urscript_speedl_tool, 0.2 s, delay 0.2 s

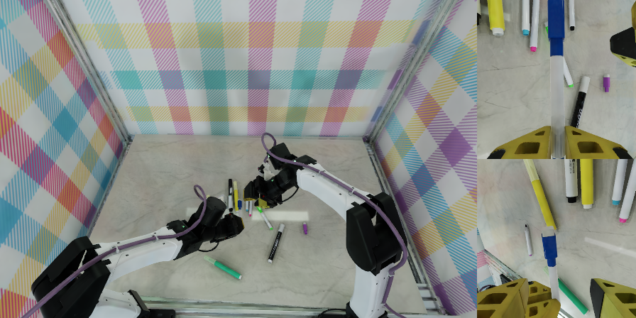R 31 735 419, -65 76 -2, 76 65 -5, 43. L -14 765 347, 59 69 42, 76 -65 -1, 9. Camera 868, -1 77 63, 100 2 0

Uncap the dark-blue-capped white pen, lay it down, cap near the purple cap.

speedl(in_tool([0.007, -0.006, 0.118, -0.02, -0.01, 0.00]), a=5) # right
rq_move(136) # right
speedl(in_tool([-0.002, -0.006, 0.008, 0.03, -0.01, 0.01]), a=5) # left
rq_move(255) # left
